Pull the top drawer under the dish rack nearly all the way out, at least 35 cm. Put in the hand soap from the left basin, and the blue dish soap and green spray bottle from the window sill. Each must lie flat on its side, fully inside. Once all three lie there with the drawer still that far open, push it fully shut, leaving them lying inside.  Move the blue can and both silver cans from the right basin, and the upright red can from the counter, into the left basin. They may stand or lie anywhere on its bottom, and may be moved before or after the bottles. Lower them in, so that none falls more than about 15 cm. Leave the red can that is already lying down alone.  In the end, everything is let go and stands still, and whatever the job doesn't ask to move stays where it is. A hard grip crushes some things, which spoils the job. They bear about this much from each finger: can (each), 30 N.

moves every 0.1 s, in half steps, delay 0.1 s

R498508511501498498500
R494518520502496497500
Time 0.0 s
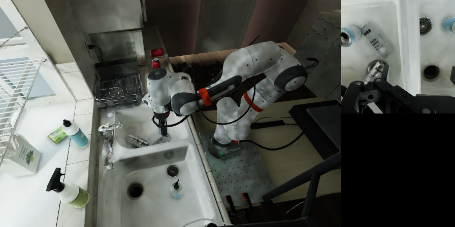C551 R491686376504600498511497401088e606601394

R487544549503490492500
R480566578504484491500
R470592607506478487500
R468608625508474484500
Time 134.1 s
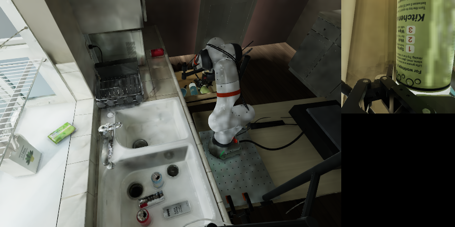C551 R572766530491597480409483462077e565627451

R507422507
R513390516500496500500
R520370525501494498500
R530356541507488500500
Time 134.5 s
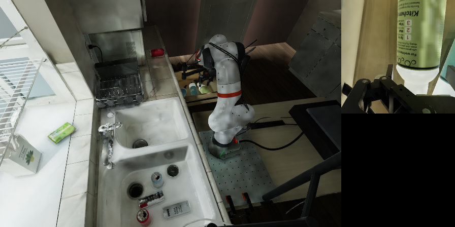C551 R573751534489598481410482461077e567622447

R539350554513482502500
R544362560515478503500
R549374564517474504500
R542412549513476502500
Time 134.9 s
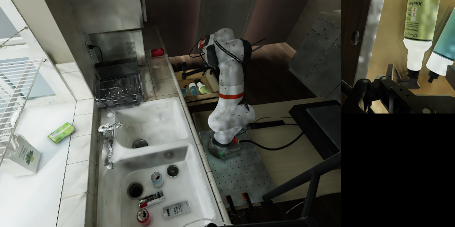C551 R578730543488599489413484454077e570617442

R532442535509480501500
R518480517503486499500
R508502506499490497500
R503512499497492498500
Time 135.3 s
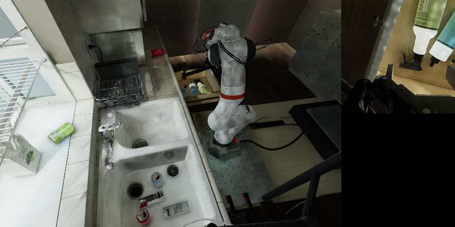C551 R582718549487599495417486447077e573615440

R502516497495494497500
R502516497495494497500
R503516499497494498500
R503514502
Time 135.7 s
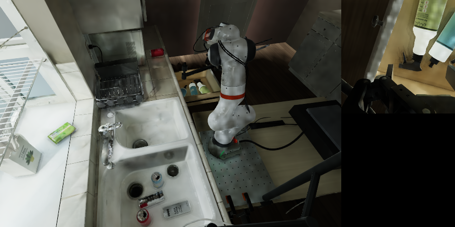C551 R582719549487599493417486446077e573615440

R503512502
R503508502
R503504502
hold
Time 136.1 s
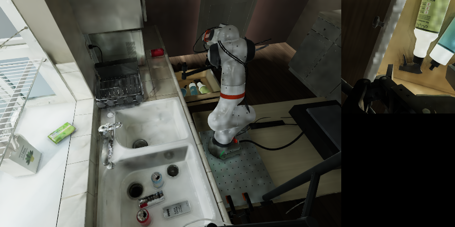C551 R583720549488599492418486444077e573616441

hold
hold
hold
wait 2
R517516504503486499460
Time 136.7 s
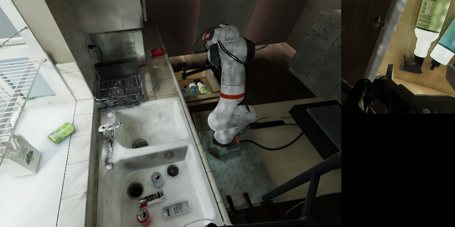C551 R583720549488599492418486444077e574616442

R532532509504472501460
R563560520507450500460
R586584533513432499460
R598602543516422498460
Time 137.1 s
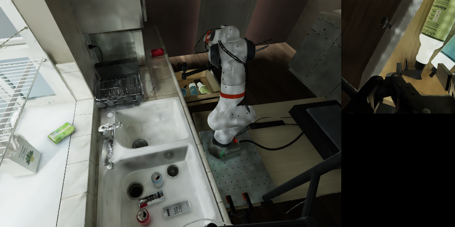C551 R588724549488599492429486431049e575618444

R598612548517418499460
R577618546517422499466
R561620545517426499475
R529604536516440498485
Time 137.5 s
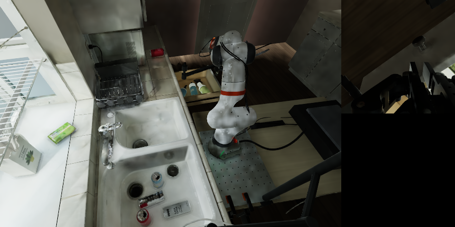C551 R603743553490599494467491406005e581626452

R503586528513452499495
R472552517509468497500
R448524509508482498500
R428506500507492500500
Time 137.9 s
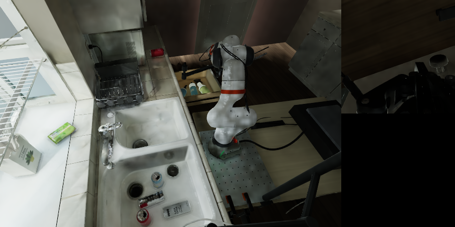C551 R603754555491599495485494401000e582632456

R416500490506496502500
R387500476502500508500
R360498465500502514500
R341496458498504521500
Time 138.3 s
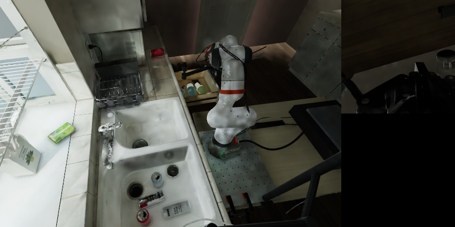C551 R593755556490599495491494401000e580631456

R330494453499508523500
R329492450498510525500
R332490449498510525500
R336490451497510527500
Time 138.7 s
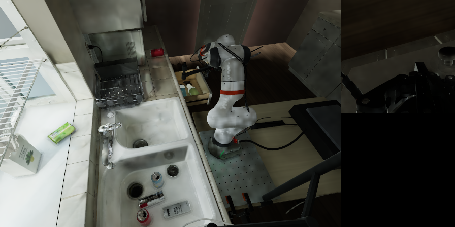C551 R569755551478597492493490401000e577629454

R338488451497510529500
R340488452495512533500
R341486450494510534500
R343486451493510536500
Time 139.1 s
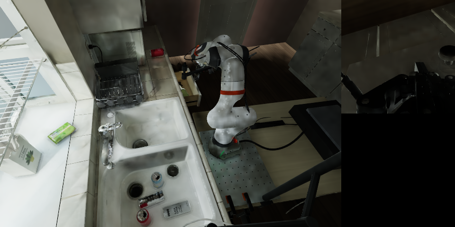C551 R546755546464593489494486401000e574628454

R346486451494508539500
R352488453494506539500
R361492454493504536500
R385496460494504527500e478500497
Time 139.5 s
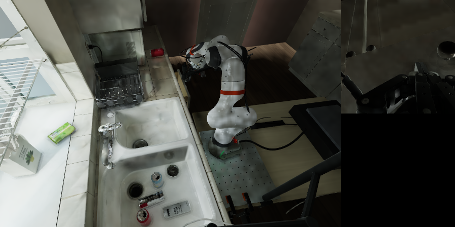C551 R527754541450586487495482402000e573628454

R403500465494504520500e475500498
R423504471497504512500
R434504473498504506500
R445504478499504504500
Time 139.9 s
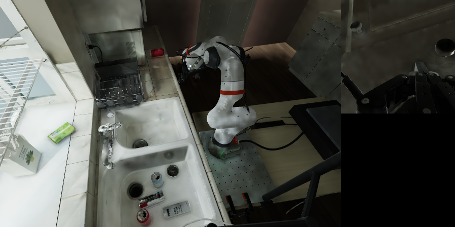C551 R514753538442580485497480402000e571629454

R454506482
R468508486499506502500
R478508490500508500500
R486510493500508500500
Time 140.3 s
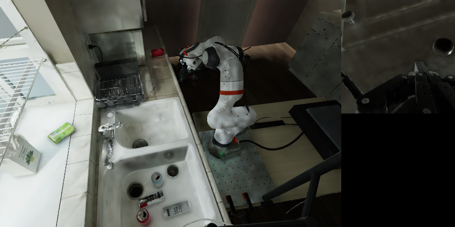C551 R509752536442580484498480402000e569629453

R486510493500508500500
R486510493500508500500
R486510493500508500500
R487508491500508500500
R487508491500506500500
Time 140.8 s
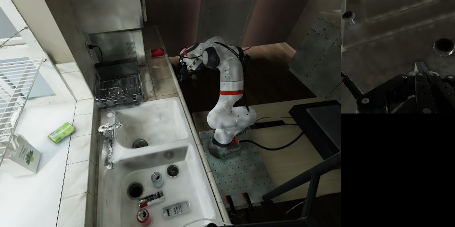C551 R509752536441579485497480402000e569629453

R500502493
R512494496
R536480500
R562468505
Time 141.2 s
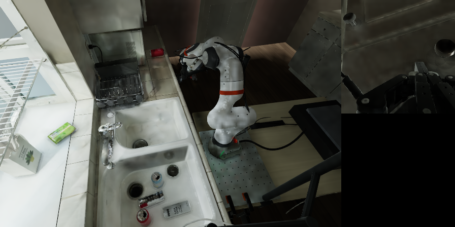C551 R509753537441579486495480402000e569629453

R586454511
R605442512
R602442509498498499540
R593450504498496499540
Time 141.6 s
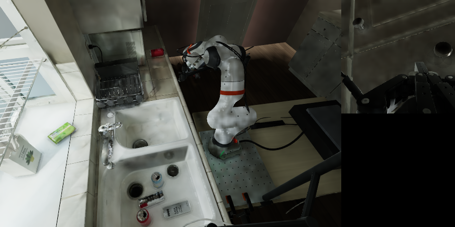C551 R516749540440579488493480402002e571627452

R567466496499496497540
R546480492499494497540
R532490488498494496540
R529494485498494496539
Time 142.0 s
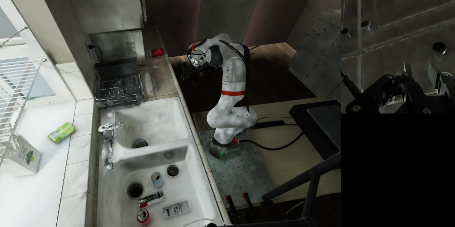C551 R523744541439579489492480402036e574625451

R530494487498494496530
R530494487499494494521
R528494490499494497511
R522494493
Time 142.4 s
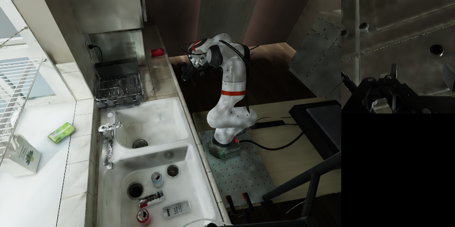C551 R524744540440579487494480402069e574625451

R513496494
R505498496
hold
R497502498
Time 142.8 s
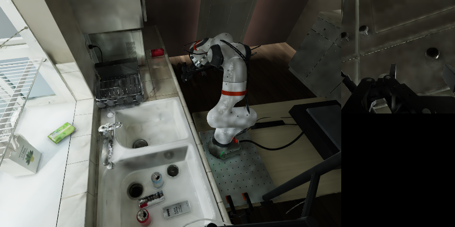C551 R527743540441579486495479402070e575624450

R496502499
R494502501
R496500502
R496500502
R496500502
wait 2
